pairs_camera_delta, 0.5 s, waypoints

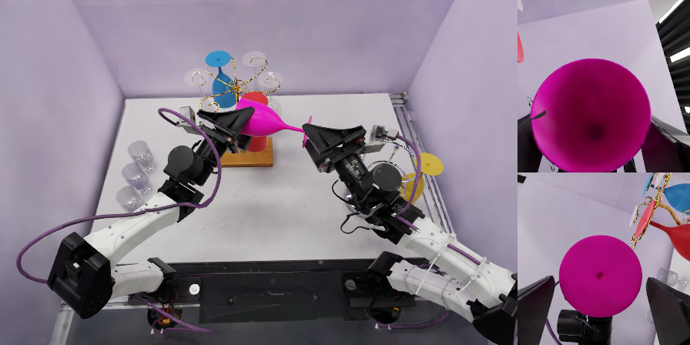R 116 -83 710, -47 -84 28, 15 24 96, 90. L -21 -128 741, 53 -84 15, -13 -25 -96, 80. Camera 954, -2 -53 -84

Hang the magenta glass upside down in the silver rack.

R: position x=+3 y=-8 z=+1 rotation rx=+0.4 ry=-0.9 rz=-0.1 grip=+1 | L: rotation rx=+0.1 ry=-0.2 rz=-0.5 grip=-41
